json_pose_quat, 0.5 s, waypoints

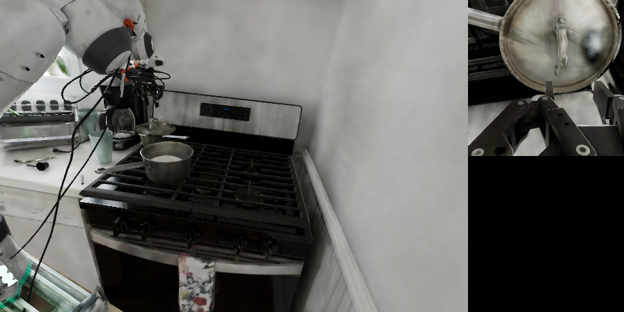R 700 140 269, 25 4 -97, -13 99 1, 47. Camera -118 -605 525, 85 33 -42, 40 -91 9
{"arm": {"position": [0.700, 0.140, 0.269], "rotation": [0.129, -0.064, 0.990, 0.011], "gripper": 0.047}}

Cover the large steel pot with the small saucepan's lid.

{"arm": {"position": [0.698, 0.130, 0.246], "rotation": [0.104, -0.074, 0.992, 0.009], "gripper": 0.048}}
